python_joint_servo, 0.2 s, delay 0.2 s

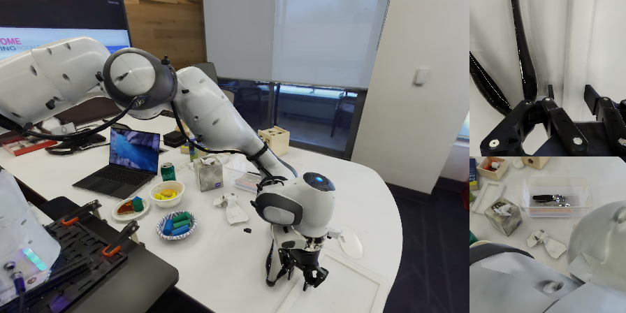R joints -31 71 -26 -81 41 140 115, 403 -537 21, -1 2 -100, -19 -98 -2, 44. Camera -49 -614 642, 76 47 -45, 52 -85 -2
arm.servo_j([-0.537, 1.233, -0.459, -1.414, 0.722, 2.446, 2.006])
arm.gripper.move(0.044)

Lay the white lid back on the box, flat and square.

arm.servo_j([-0.543, 1.254, -0.453, -1.392, 0.724, 2.476, 2.007])
